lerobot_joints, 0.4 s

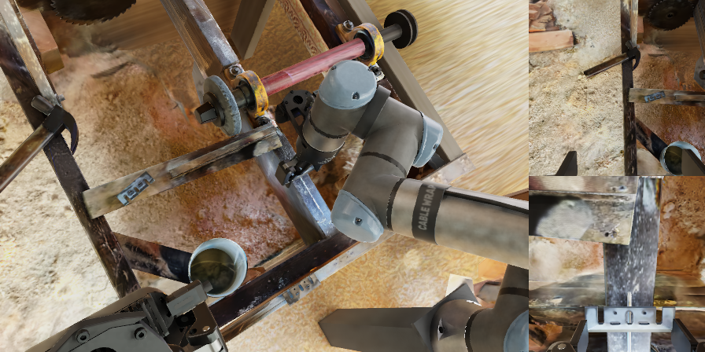R joints -60 -107 -117 -55 95 29, 455 -113 17, -18 0 -98, 1 -100 0, 73. L joints -44 -53 -110 -84 69 41, 376 309 426, 50 2 -86, 0 -100 -2, 88. Camera 371 275 857, 13 -35 -93, -49 -84 25
{"right_j1.pos": -60.1, "right_j2.pos": -107.0, "right_j3.pos": -117.4, "right_j4.pos": -54.6, "right_j5.pos": 95.2, "right_j6.pos": 28.5, "right_grip.pos": 84, "left_j1.pos": -44.2, "left_j2.pos": -52.5, "left_j3.pos": -110.3, "left_j4.pos": -84.5, "left_j5.pos": 69.4, "left_j6.pos": 41.5, "left_grip.pos": 100}

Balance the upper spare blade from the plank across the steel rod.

{"right_j1.pos": -60.1, "right_j2.pos": -107.3, "right_j3.pos": -117.5, "right_j4.pos": -54.0, "right_j5.pos": 95.1, "right_j6.pos": 28.6, "right_grip.pos": 72, "left_j1.pos": -44.2, "left_j2.pos": -52.5, "left_j3.pos": -110.3, "left_j4.pos": -84.5, "left_j5.pos": 69.4, "left_j6.pos": 41.5, "left_grip.pos": 100}
